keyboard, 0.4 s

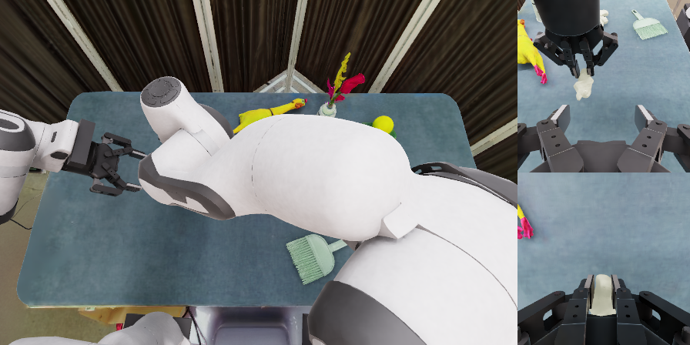R -158 705 298, 0 100 0, 1 0 -100, 19. L -281 628 255, 70 71 1, 1 0 -100, 72. Camera 835, 1 93 38, 100 -1 0

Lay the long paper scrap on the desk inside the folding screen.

R> f1 x18 L> d40 f28 w19
